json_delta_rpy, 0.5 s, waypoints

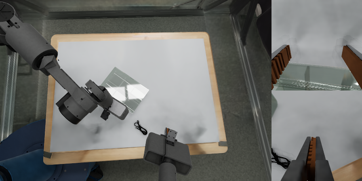R 515 -111 106, 44 42 -79, 69 -72 0, 0. L 376 60 32, 6 -9 -99, -51 86 -10, 58. Camera 389 -33 727, 15 18 -97, 89 -45 5

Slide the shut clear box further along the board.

{"right": {"position": {"x": -0.2, "y": -3.7, "z": 1.7}, "rotation": {"roll": 0.1, "pitch": 0.1, "yaw": -0.1}}, "left": {"position": {"x": 4.1, "y": -4.9, "z": -0.6}, "rotation": {"roll": 0.0, "pitch": 0.0, "yaw": -0.9}}}
